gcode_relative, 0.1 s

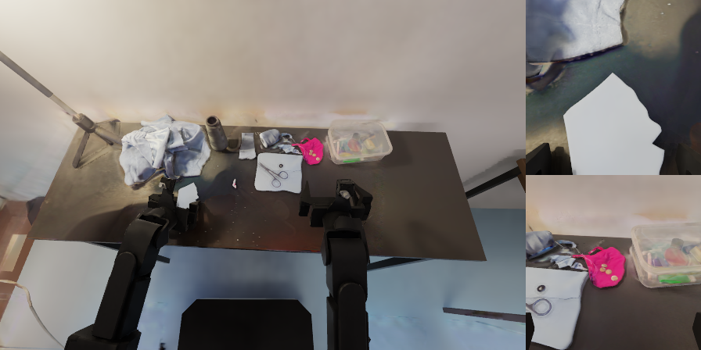R 448 -240 135, 94 -2 -35, -1 -100 3, 99. L 452 134 13, 70 -18 -69, -24 -97 0, 78. Camera 229 -97 659, 43 2 -90, 1 -100 -2

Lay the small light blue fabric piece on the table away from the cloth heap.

T2 G91 G1 X1.1 Y0.6 Z1.6 A0.0 B0.0 C0.0 S79.0
